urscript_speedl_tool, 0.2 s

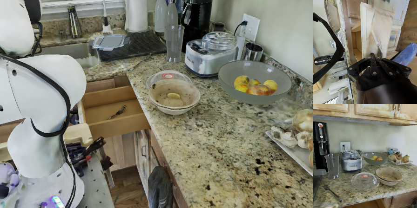R -376 697 872, 86 41 29, -40 91 -11, 0. Camera 611, 0 60 80, 100 0 0

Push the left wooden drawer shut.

speedl(in_tool([0.000, -0.029, 0.062, 0.00, 0.00, 0.00]), a=5)
rq_move(255)
